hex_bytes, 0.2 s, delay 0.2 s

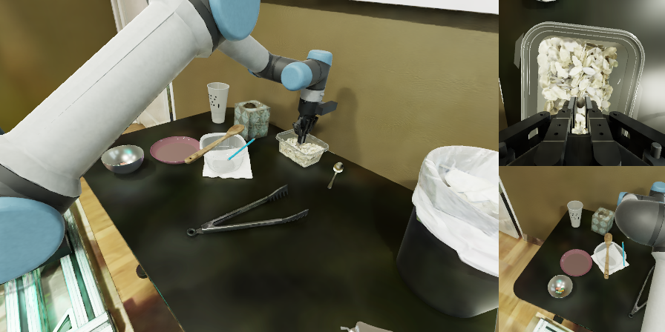R 231 421 812, 0 100 0, -73 0 -69, 10. Camera 501, 4 57 82, 100 -7 0

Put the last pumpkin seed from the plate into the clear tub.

8008008008018007F2B37
